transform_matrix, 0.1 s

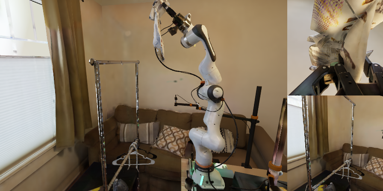R 326 -45 1546, 70 40 59, -25 91 -32, 35. Camera 180 1098 1189, 23 -95 -22, -97 -24 0
matrix: 0.671 -0.248 0.698 0.326 -0.077 0.914 0.399 -0.045 -0.737 -0.322 0.594 1.546; gripper: 0.035

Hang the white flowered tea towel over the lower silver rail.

matrix: 0.609 -0.281 0.741 0.324 -0.067 0.913 0.401 -0.046 -0.790 -0.294 0.538 1.507; gripper: 0.000
